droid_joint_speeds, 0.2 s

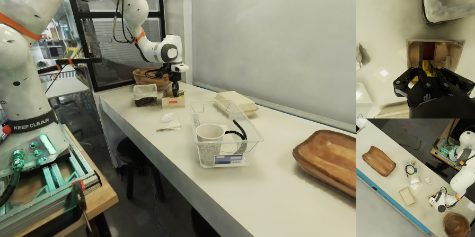R joints 1 43 6 -99 -7 141 56, 656 78 37, -1 0 -100, 71 70 -1, 26. Camera 19 -696 406, 57 69 -45, 75 -66 -6

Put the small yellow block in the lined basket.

[-0.01, 0.00, 0.01, 0.00, 0.02, 0.01, -0.03, 1.00]
